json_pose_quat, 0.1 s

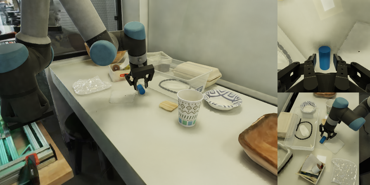R 461 -109 43, 27 20 -94, -86 48 -14, 39. Camera -58 -685 406, 59 67 -46, 74 -67 -2
{"arm": {"position": [0.461, -0.109, 0.043], "rotation": [0.170, -0.509, 0.844, 0.018], "gripper": 0.039}}

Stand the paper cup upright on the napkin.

{"arm": {"position": [0.447, -0.130, 0.086], "rotation": [0.146, -0.524, 0.839, -0.004], "gripper": 0.043}}
